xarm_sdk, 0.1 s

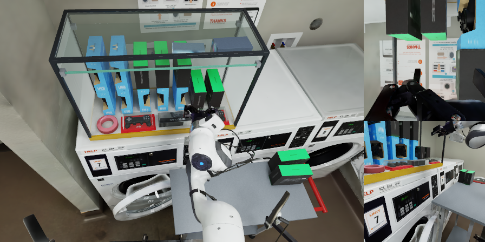R 638 -178 267, 95 -12 -28, 13 99 0, 74. Camera 4 -12 1028, 58 -8 -81, -5 -100 7
arm.set_servo_cartesian([638.3, -177.9, 267.1, -179.8, 74.0, 172.9])
arm.set_gripper_position(717)

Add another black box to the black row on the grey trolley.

arm.set_servo_cartesian([663.7, -159.1, 298.7, -181.3, 77.0, 175.5])
arm.set_gripper_position(710)
